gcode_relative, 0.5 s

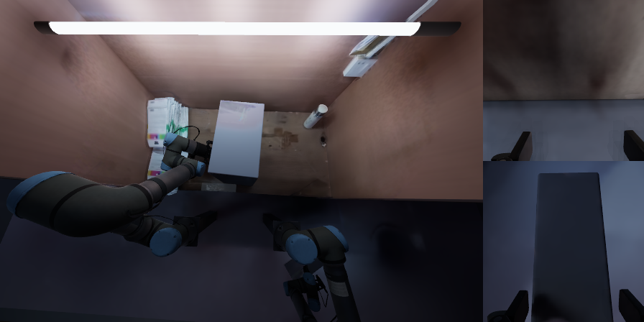R -383 -630 -506, 24 -36 -90, -83 -55 0, 87. L 459 118 59, -5 -73 -68, 100 -7 0, 87. Camera 214 -48 895, 25 3 -97, 4 -100 -2

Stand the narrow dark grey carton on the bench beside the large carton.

T1 G91 G1 X0.7 Y0.0 Z-25.4 A0.0 B0.0 C0.1 S87.3
T2 G91 G1 X0.0 Y0.0 Z0.0 A0.0 B0.0 C0.0 S87.3
